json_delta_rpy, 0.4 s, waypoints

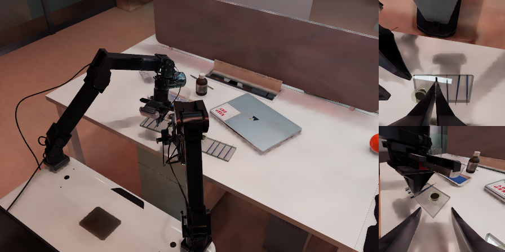R 358 29 48, 63 72 -28, 75 -66 0, 58. L 354 105 50, -25 -3 -97, -12 99 0, 2. Camera -508 -617 940, 65 43 -63, 56 -83 0

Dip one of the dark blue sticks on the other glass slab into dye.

{"right": {"position": {"x": -0.1, "y": 0.0, "z": -0.3}, "rotation": {"roll": -0.1, "pitch": 0.1, "yaw": 0.1}}, "left": {"position": {"x": 4.1, "y": 1.5, "z": -16.1}, "rotation": {"roll": -0.1, "pitch": -0.1, "yaw": 0.1}, "grip": 0.00}}
